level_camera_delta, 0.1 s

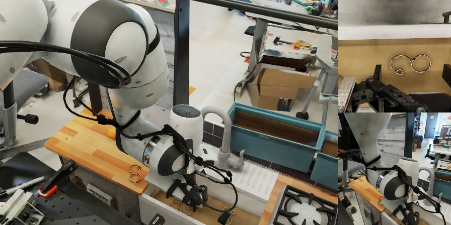R 37 825 550, -1 100 -9, -85 3 53, 89. Camera 882, 0 65 76, 100 0 0

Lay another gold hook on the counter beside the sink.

R498500499500500500499
